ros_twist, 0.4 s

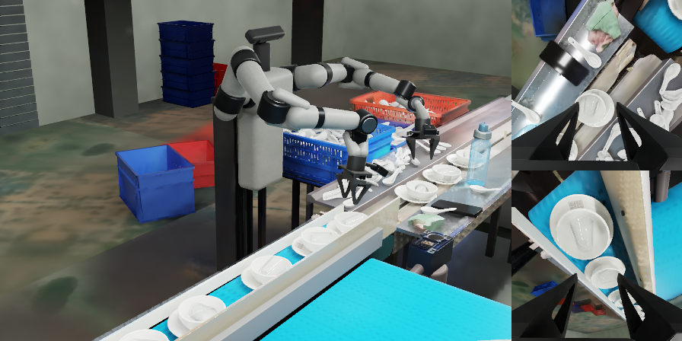R 439 -89 145, -3 -16 -99, 85 -52 6, 63. L 487 355 168, 20 -27 -94, -81 -58 0, 59. Base. Camera 1204 -1578 835, -57 75 -34, 80 60 0

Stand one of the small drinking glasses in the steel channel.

right_twist: {linear: {x: -0.011, y: 0.049, z: -0.027}, angular: {x: -0.17, y: 0.08, z: -0.01}}
right_gripper: {position: 0.062}
left_twist: {linear: {x: 0.000, y: 0.000, z: 0.000}, angular: {x: 0.00, y: 0.00, z: 0.00}}
left_gripper: {position: 0.059}
cmd_vel: {linear: {x: 0.000, y: 0.001}, angular: {z: 0.002}}
